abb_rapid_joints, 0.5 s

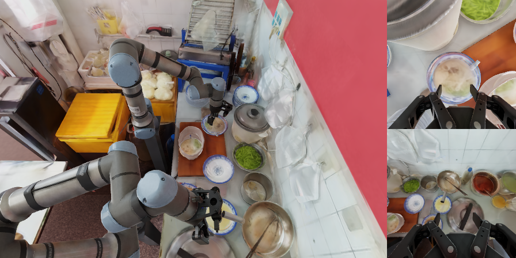R joints -73 -54 -113 -78 80 15, 376 -376 409, 45 -4 -89, -1 -100 4, 87. L joints -77 -91 -124 -56 90 42, 448 269 110, 0 0 -100, -50 -87 0, 76. Camera 321 -504 1091, 0 58 -81, 100 1 0
T_ROB_R: MoveAbsJ [-72.5,-54.4,-112.6,-78.0,80.4,14.8], vmax, fine, tool0;
T_ROB_R: g_MoveTo 87.2;
T_ROB_L: MoveAbsJ [-77.2,-90.6,-123.6,-55.7,90.1,42.2], vmax, fine, tool0;
T_ROB_L: g_MoveTo 76.4;

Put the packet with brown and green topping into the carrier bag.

T_ROB_L: MoveAbsJ [-76.8,-94.5,-126.3,-49.1,90.1,45.1], vmax, fine, tool0;
T_ROB_L: g_MoveTo 75.9;
